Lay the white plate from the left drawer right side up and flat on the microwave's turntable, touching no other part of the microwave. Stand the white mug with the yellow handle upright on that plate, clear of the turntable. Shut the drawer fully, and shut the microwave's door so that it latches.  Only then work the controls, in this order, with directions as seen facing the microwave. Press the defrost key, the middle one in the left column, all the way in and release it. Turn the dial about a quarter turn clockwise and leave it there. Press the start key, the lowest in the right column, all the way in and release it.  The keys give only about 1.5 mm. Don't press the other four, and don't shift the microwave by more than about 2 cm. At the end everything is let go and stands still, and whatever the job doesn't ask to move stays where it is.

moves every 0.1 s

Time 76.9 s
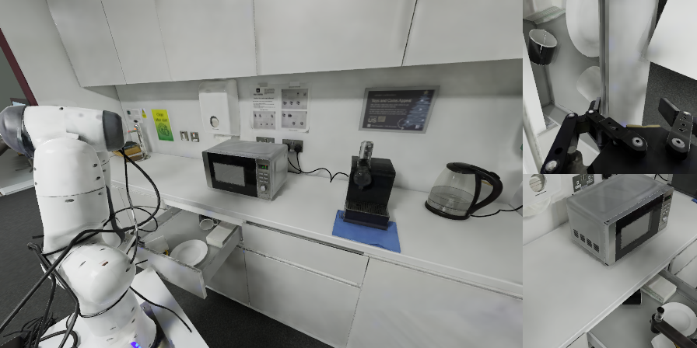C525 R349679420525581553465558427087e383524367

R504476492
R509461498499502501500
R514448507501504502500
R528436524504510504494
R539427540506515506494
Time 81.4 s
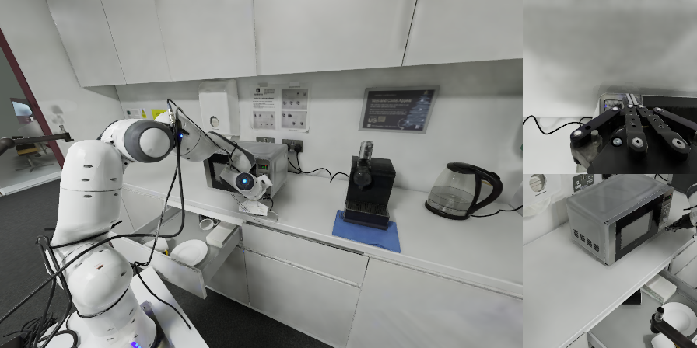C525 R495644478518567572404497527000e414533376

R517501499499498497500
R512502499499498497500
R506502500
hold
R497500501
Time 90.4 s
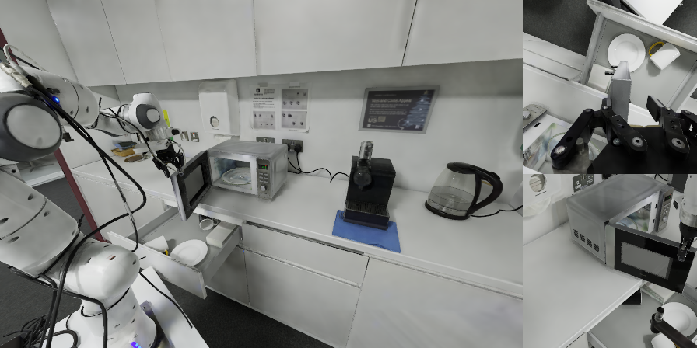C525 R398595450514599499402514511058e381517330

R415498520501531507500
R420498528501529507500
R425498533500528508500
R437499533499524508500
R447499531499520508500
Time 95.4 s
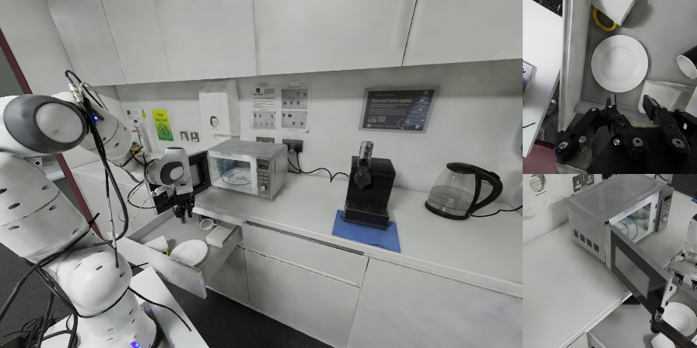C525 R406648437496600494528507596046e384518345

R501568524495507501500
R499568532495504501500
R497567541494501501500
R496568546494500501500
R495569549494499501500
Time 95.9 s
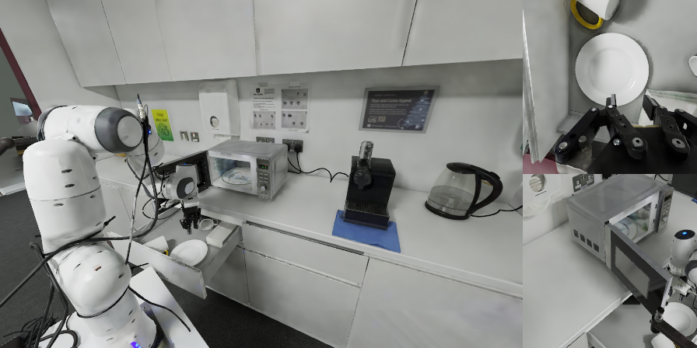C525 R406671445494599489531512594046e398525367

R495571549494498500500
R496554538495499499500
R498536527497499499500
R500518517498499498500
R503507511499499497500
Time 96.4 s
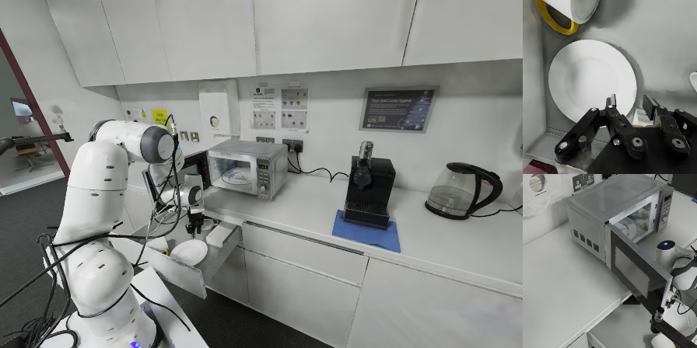C525 R404686455491599486529516594046e407536384

R503502507499499496500
R502502504499499496500
R500502502498500497500
R500503500
R500502499
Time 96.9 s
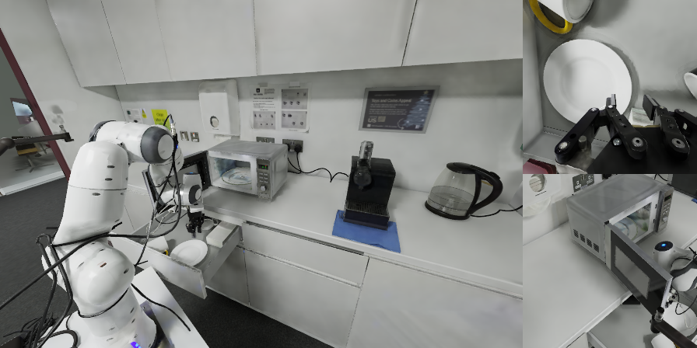C525 R405686457495599486529515594046e406537385

R501501498
R501500498
hold
hold
hold
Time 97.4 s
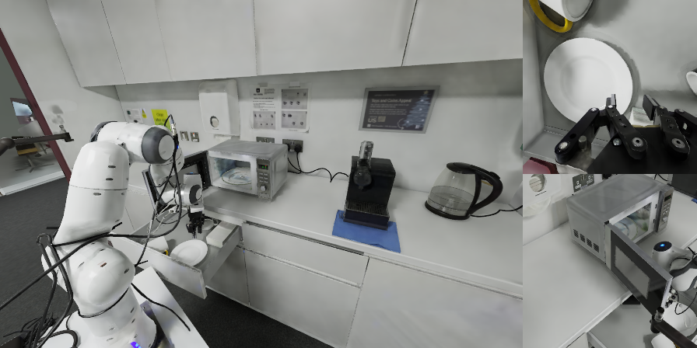C525 R405687456495599484530516594046e406538386

hold
R500512501
R500524502
R500531502
R499535504
R499533504
R498530504503500500500
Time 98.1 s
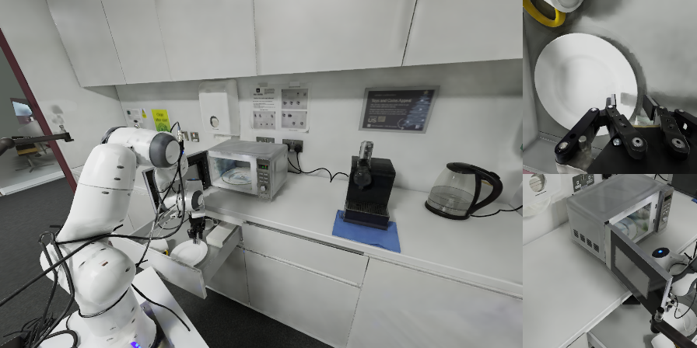C525 R405696455495598482530519594046e408542390

R497520501
R496512498502500500500
R496505495
R495503492
R493502486497500502500
R492501480492500504500
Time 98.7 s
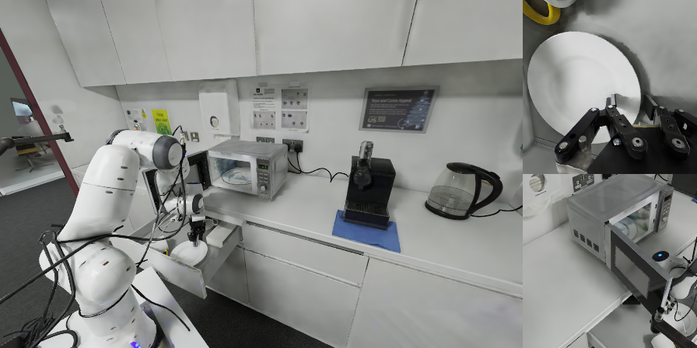C525 R405699453495598481529520593046e408545392

R490499473486500506500
R488498471482500508500
R487499475486500508500
R488501482492500507500
R488503485497500506500
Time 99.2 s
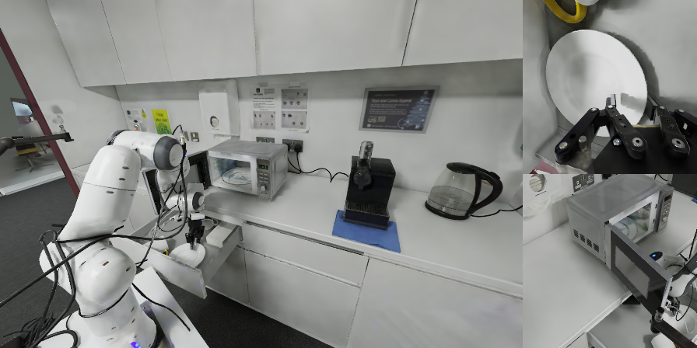C525 R403698446493594465530535589046e408545393

R488503483499500506500
R488503484499500506500
R488503484499500506500
R489503485499500506460
R489503485499500506460
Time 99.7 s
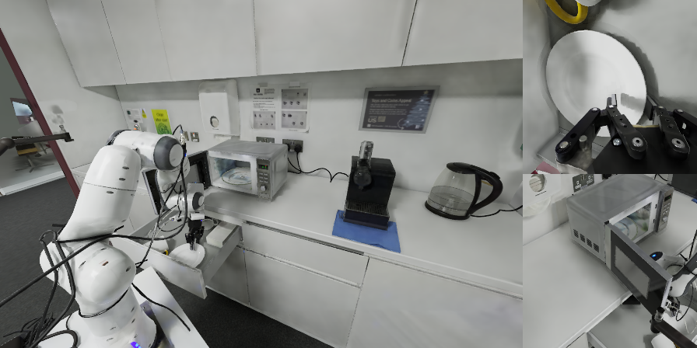C525 R403698445493593465530535589044e408545393

R489503485499499505460
R489503482498499505464
R488503480497499504470
R488503480497499504470
R488503480497499504471
R488503480497499504490
R488503480497499504490
R488503480497499504490
R488503480497499504490
R488503480497499504490
R488503480497499504490
R488503480497499504490
R488503480497499504490
R488503480497499504490
R488503480497499504490
R488503480497499504490
R488503480497499504490
R488497482497499504490
R489490483497499504490
R489483485497499504490
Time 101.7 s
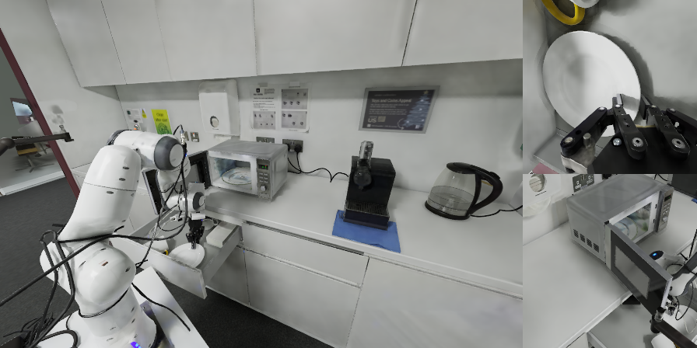C525 R403698447491594467530534589029e408545392

R490477486497499504490
R491472485497499504490
R492470483497499504473
R491469480497499503475
R491469478498499503478
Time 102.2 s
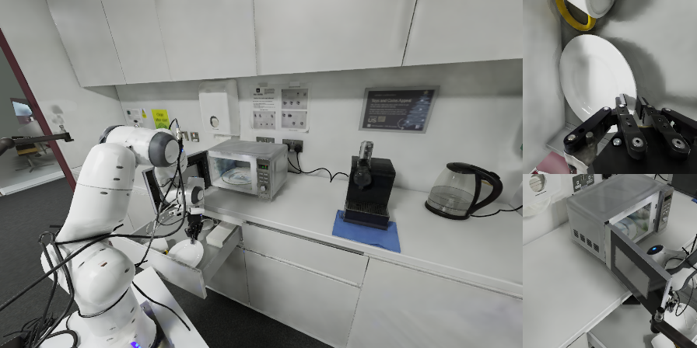C525 R403690447490593466529536589019e407540388

R490467475498499503480
R490466472499499503482
R489463469499499502484
R489461466499499502485
R491454470499498502486
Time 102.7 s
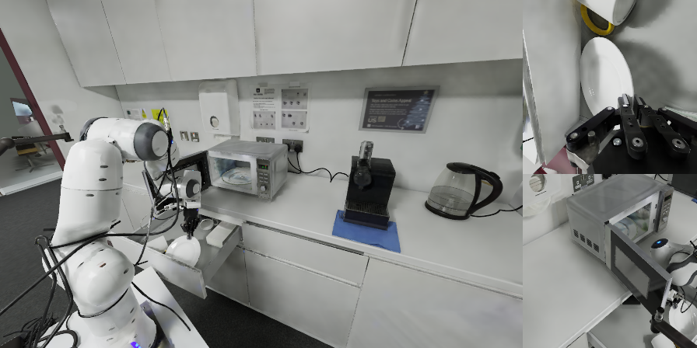C525 R401680443490593465529536589012e404534381

R494448475499498502488
R502446478498491502490
R511445483498483502491
R522446485497473501493
R530448485496465499495
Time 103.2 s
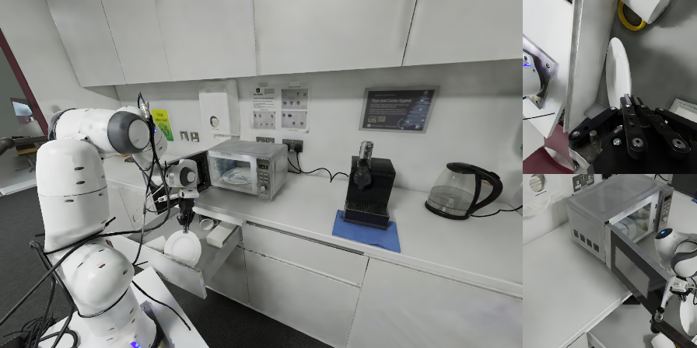C525 R402662435495591458513542590005e397525369

R537445492499462492495
R540441500503462486495
R541435510510464479495
R541430513514465475495
R537433514515465473495
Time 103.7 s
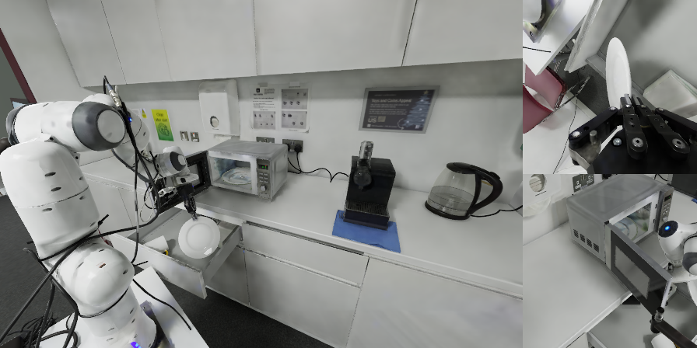C525 R418643438531589468482539590005e390520357

R533437516515464472495
R526448517510462473495
R520457518506461474495
R511469520500460476495
R505477522495460477495
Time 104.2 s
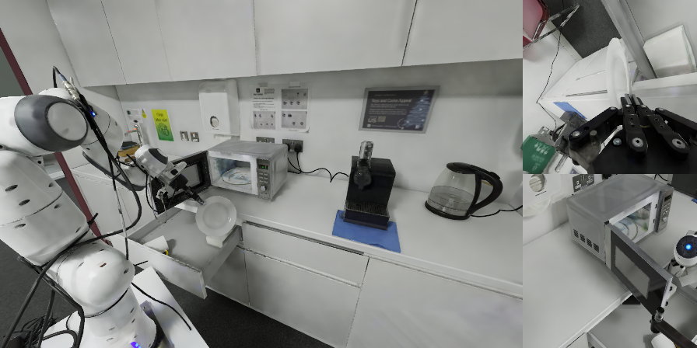C525 R427627444567574497457543580005e381518343

R500484524490460477495
R496488526488459476495
R494490527486459476495
R493492528485460476495
R492493528484460476495
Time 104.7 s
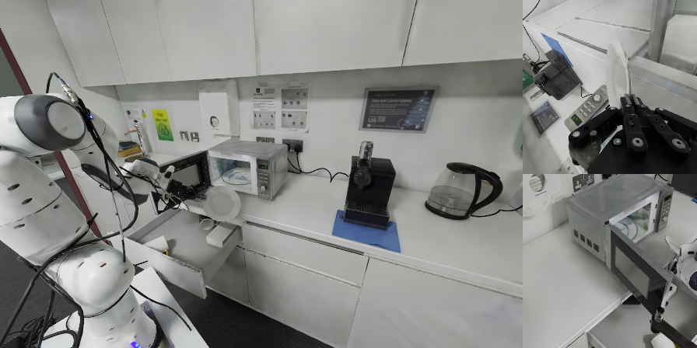C525 R427625453583551523445569546005e380518343

R492493529484461476495
R492494529484461476495
R492494528483461476495
R492494527483461476495
R492494526483462475495
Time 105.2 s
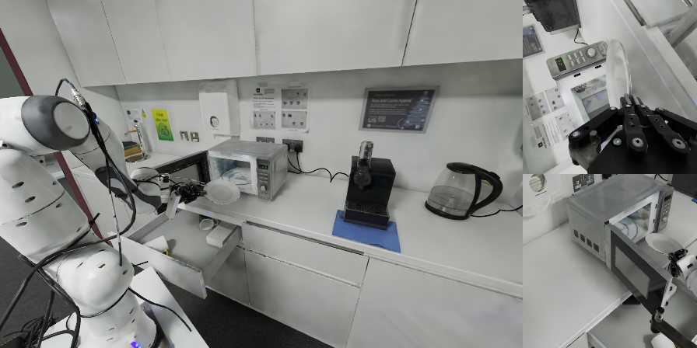C525 R425624463577532555457590507005e380518345

R492494524483462475495
R492495523483463475495
R495496516487474482495
R497496508491485489495
R497496503495493495495
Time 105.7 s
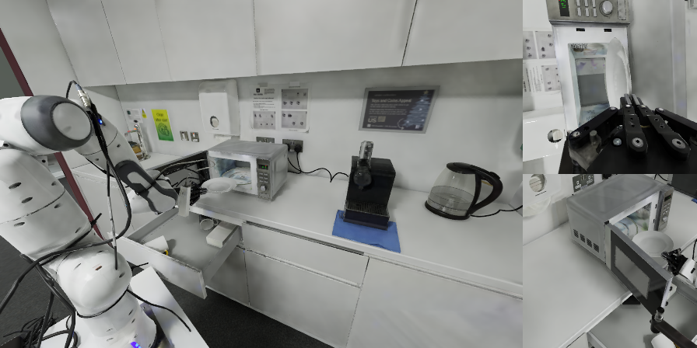C525 R423624469562525574481597483005e382518346

R496496502497496497495
R497495502497497498495
R497495502498497498495
R498495502499497499495
R500494501
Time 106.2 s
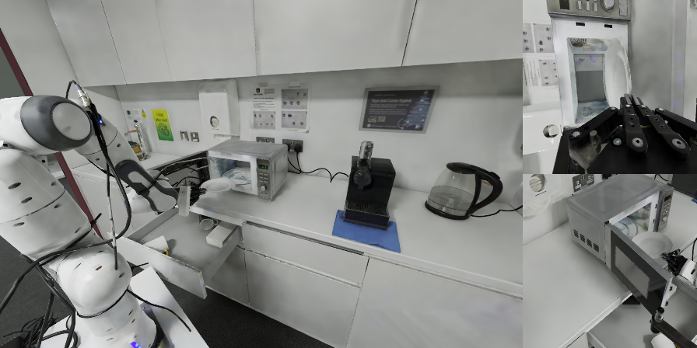C525 R422624470560526576484597479005e382518345

R501494501
R502495500
R501497500
hold
hold
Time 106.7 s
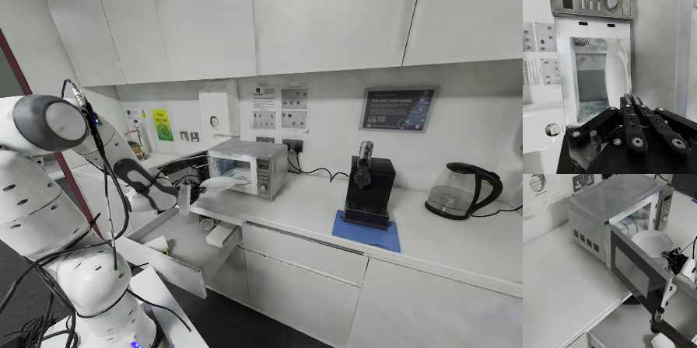C525 R422622470559526576484597480005e382518345

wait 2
R509503521
R518505542
R526507561
R531513573
R533519579
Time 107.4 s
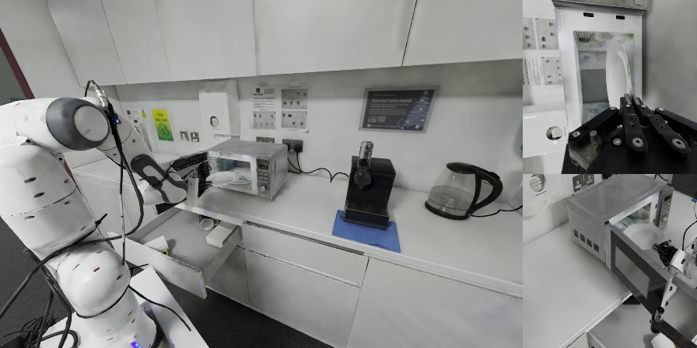C525 R429619483559524577485597481005e388520354

R532522581
R531523582
R530523582
R528524578
R527525574
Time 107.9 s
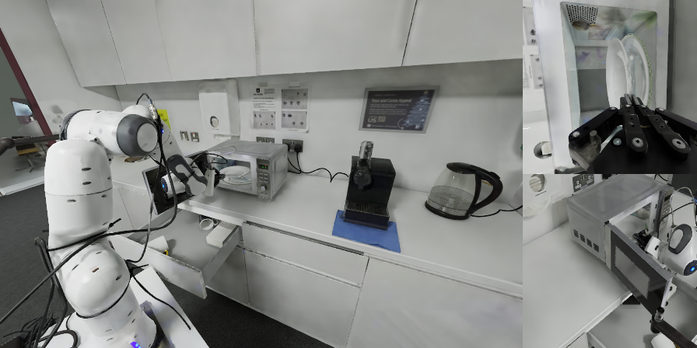C525 R440621507560524576485597481005e402527372

R523528561497500502495
R519531550496500503495
R510533533495500503495
R503533521495500504495
R498528513492500506514
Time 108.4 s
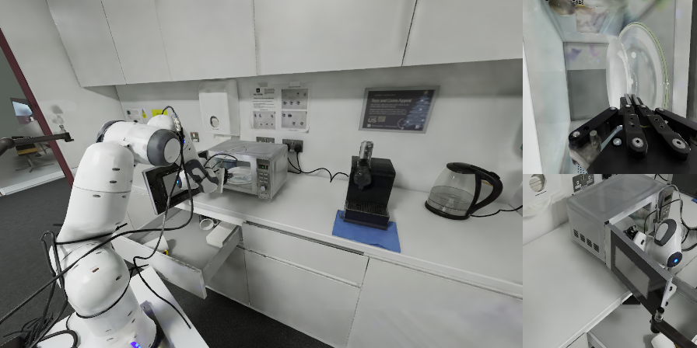C525 R449628522559528576483596478005e412538383

R496523509490500508500
R496518507488501510510
R496518505486501512500
R496521503485501512504
R496522503485501513508
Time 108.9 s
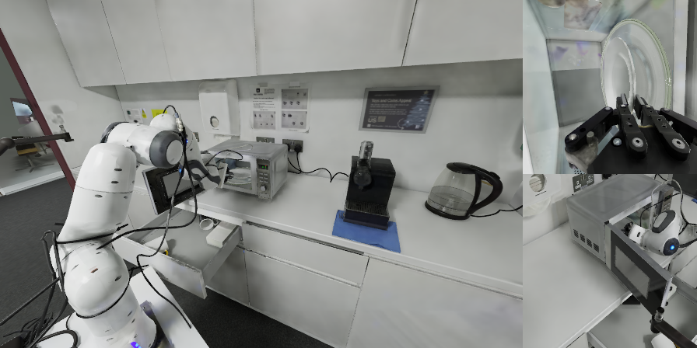C525 R449629524556544571474590465020e413539384

R500500500500500500507
R500500500500500500500
R498504498
R496508497
R494511497
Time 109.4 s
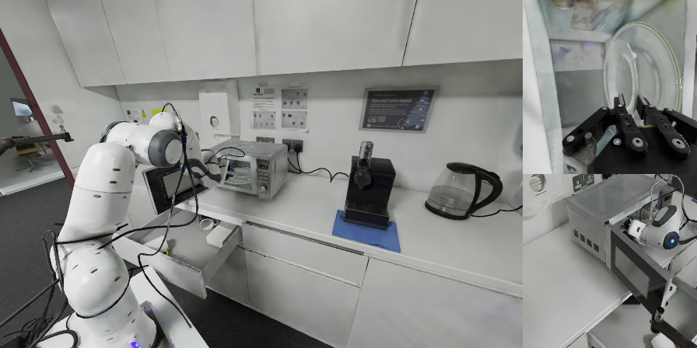C525 R451625525556544571475590464024e413538383

R494514497
R494515497
R494515497
R494513498
R496509499
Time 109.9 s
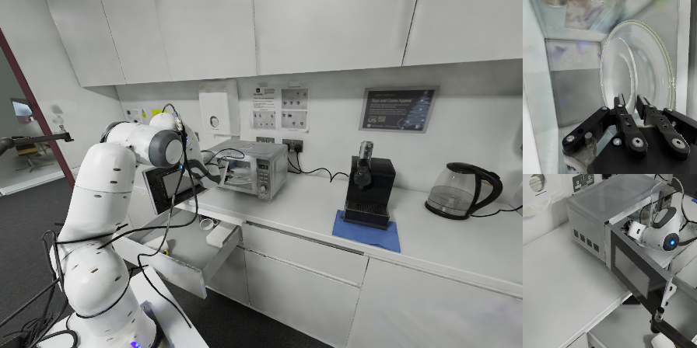C525 R450628524555545570473589464024e413538384

R498505499
hold
hold
R502499499
R502499500
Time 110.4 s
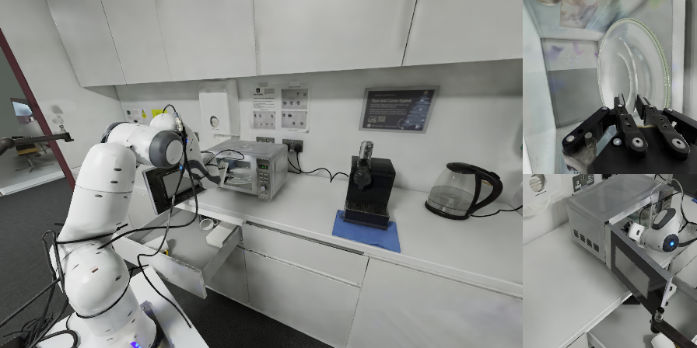C525 R449629524555546570472589464024e413539384

R502501500
R502504500
R501506501
R501509501
R501510502
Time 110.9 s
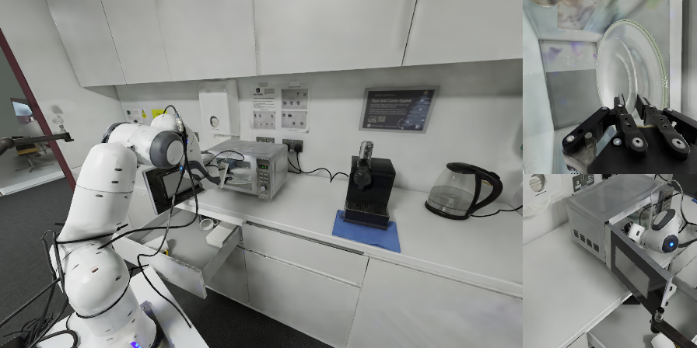C525 R449630524555546569472589464024e413539384

R501510502
R501507502
R501503503
R501500503
R500499504
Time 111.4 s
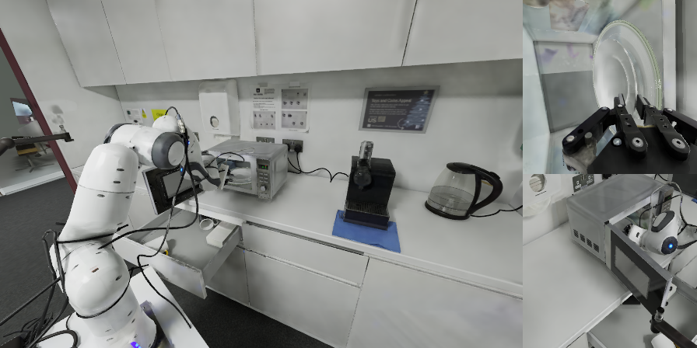C525 R450633523556547569471588464024e414540385

R500499504
R500499504
R500499503
R500499503
R500499503
R500499502
